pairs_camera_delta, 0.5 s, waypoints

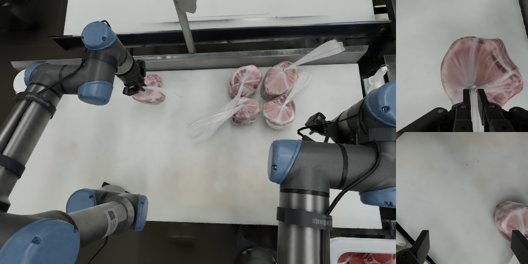R 350 26 676, 13 23 96, -78 -57 25, 87. L -203 -164 902, 14 23 96, 35 -92 17, 12. Camera 1004, -13 -22 -97

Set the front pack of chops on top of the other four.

R: position x=+0 y=+0 z=+0 rotation rx=-0.1 ry=+0.0 rz=+0.0 grip=+1 | L: position x=+193 y=+23 z=-78 rotation rx=+0.7 ry=+0.6 rz=+2.2 grip=-11
